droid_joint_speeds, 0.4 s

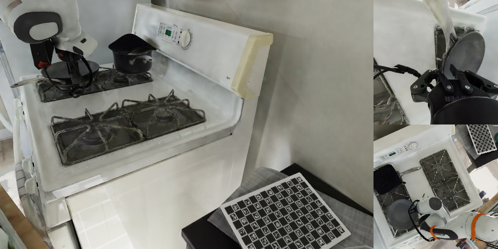R joints 29 10 12 -137 43 166 21, 449 376 64, 16 41 -90, 32 84 44, 39. Camera 70 -466 410, 66 53 -53, 65 -76 4

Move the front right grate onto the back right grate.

[0.01, -0.03, -0.01, -0.01, -0.02, -0.02, 0.02, 0.55]
